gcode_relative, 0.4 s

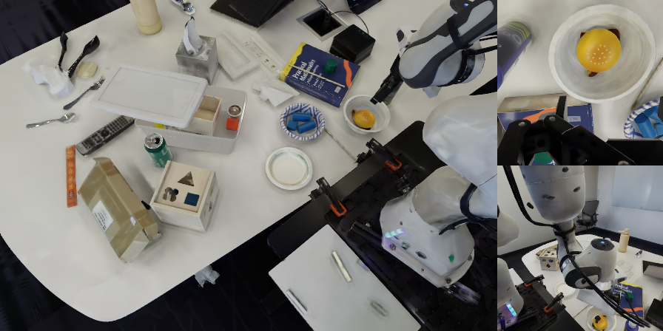R 323 -270 164, 19 5 -98, -27 96 0, 87. Camera 60 470 978, 35 -30 -89, -63 -78 1

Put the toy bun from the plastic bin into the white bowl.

G91 G1 X-0.1 Y0.3 Z-0.1 A0.0 B0.0 C0.0 S87.6
